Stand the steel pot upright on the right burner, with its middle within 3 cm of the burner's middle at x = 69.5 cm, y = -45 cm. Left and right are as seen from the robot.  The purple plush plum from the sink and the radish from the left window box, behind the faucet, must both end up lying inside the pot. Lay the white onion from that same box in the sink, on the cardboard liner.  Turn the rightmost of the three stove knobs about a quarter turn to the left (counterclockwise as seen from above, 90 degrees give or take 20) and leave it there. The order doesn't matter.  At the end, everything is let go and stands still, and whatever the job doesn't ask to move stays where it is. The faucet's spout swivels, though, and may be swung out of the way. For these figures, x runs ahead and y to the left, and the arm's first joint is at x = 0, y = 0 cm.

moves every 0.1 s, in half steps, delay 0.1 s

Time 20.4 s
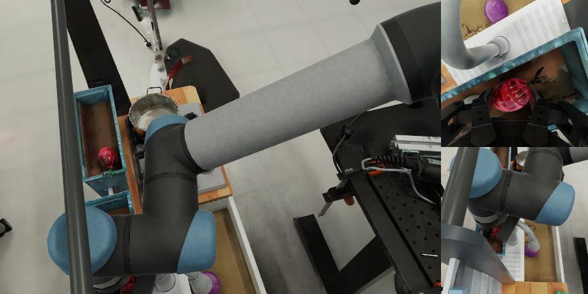C556 R453672293489599507480505402047

R496470501492498532490
R497454502492498532490
R497438502490498530490
R505418514495500519490
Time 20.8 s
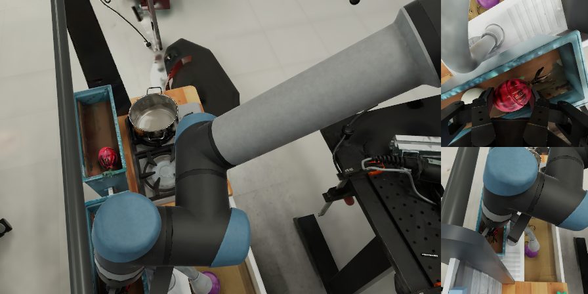C556 R453665292470596502481496402047

R514408525497500510490
R527406542
R535410549
R535428546
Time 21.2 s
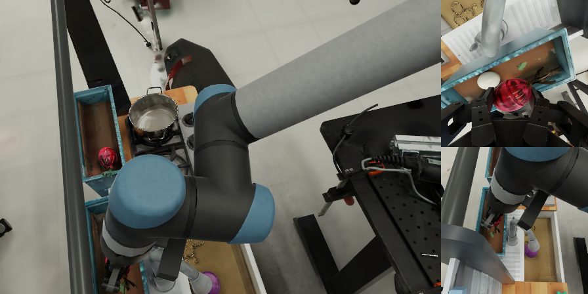C556 R457650298467594501482495402047

R528442536
R514468522
R506484511
R500494503
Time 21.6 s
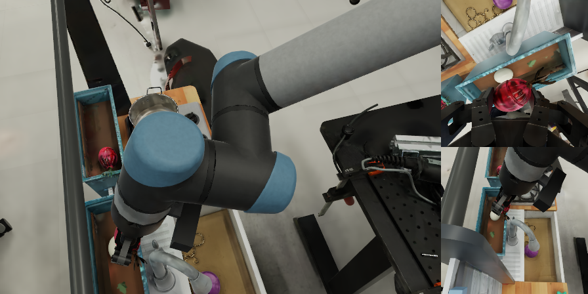C556 R460644303467594501482495402047

R501496502
R501496502
R498494501
R498494501
R498496501
hold
R491504522502508499490
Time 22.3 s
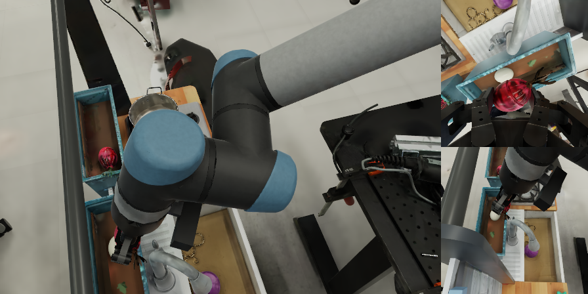C556 R460643303467594501482495402047

R475516582501528494490
R456536665500554490490
R448554747501580484490
R457566801502596483490
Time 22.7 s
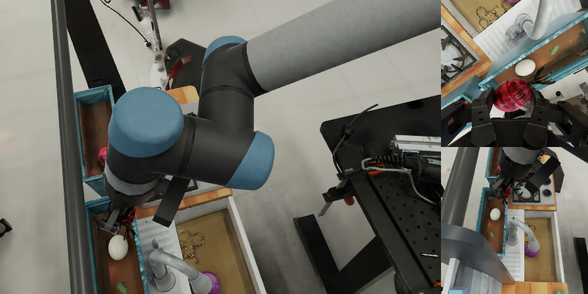C556 R454648327473596510455496411047

R478546707501566489490
R496548715503566490490
R515552733504572489490
R513546704504564489490
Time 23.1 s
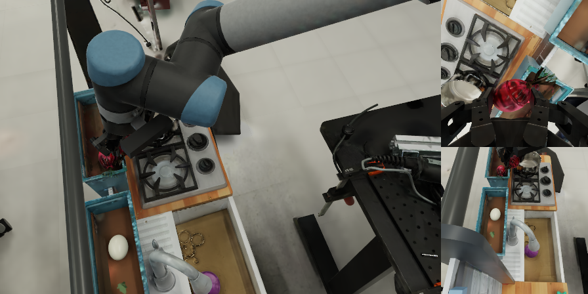C556 R451656372488597521418502442047

R527542676504556492490
R530536651504548492490
R533536654505548494490
R518520569502522496490
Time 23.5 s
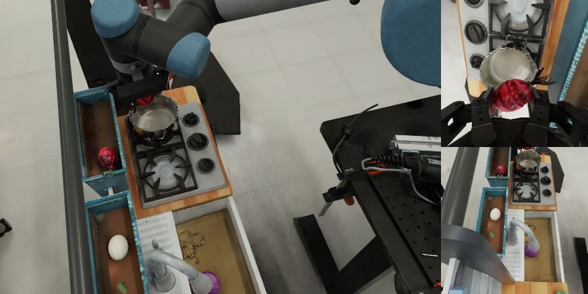C556 R457663403501597526404508474047

R506510518
R501506502
R500506500
R500506500
R500506500
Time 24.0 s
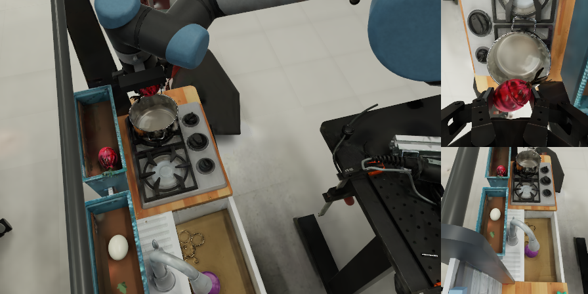C556 R457663404502597526404508475047

R500504500
hold
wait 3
R500512500
R498522501
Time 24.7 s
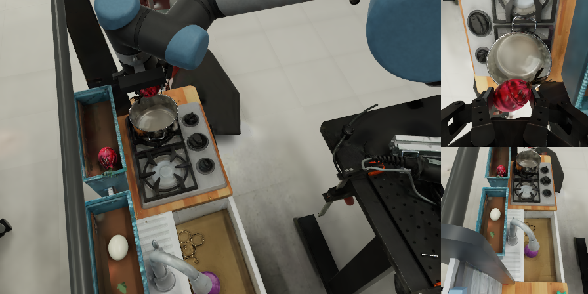C556 R457664404502597526404508475047

R498530501
R498530501
R500530503
R500532503
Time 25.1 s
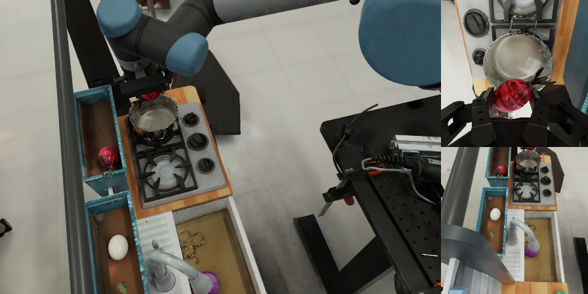C556 R457669404502597526404509475047

R500530503
R498530501500500503490
R500530503
R500532503
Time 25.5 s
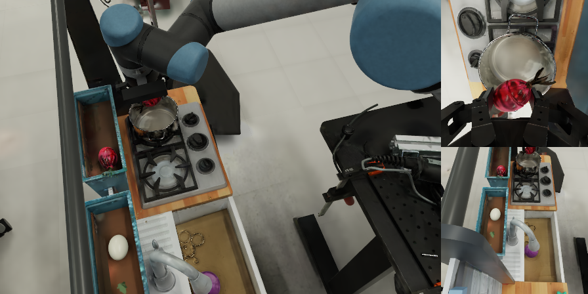C556 R456674405501597526403507475047

R501532502
R500532500
R498532501
R500532503
